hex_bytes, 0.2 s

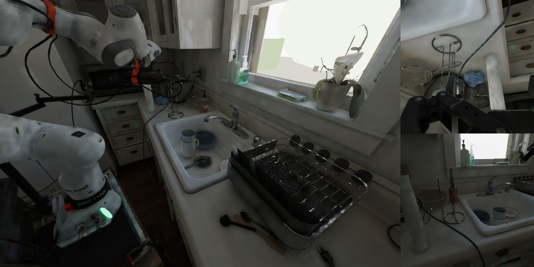R -257 186 733, -12 77 63, -99 -3 -15, 88. Camera 501, 0 54 84, 100 0 0

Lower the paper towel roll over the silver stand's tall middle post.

78D85786C7B47B4793018
